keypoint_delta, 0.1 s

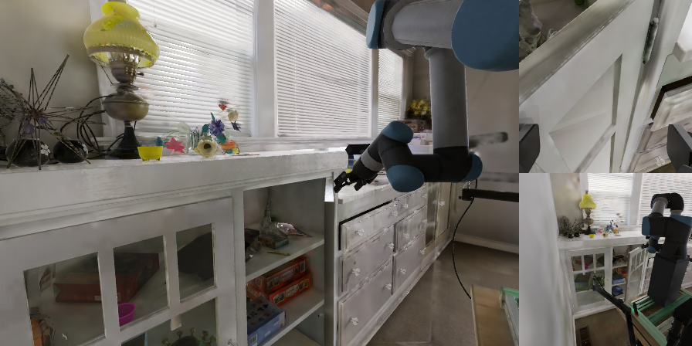R 313 165 905, -26 67 69, 94 0 35, 85. Camera 421, 0 11 99, 100 2 0

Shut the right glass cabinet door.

R482507498497492510508493506
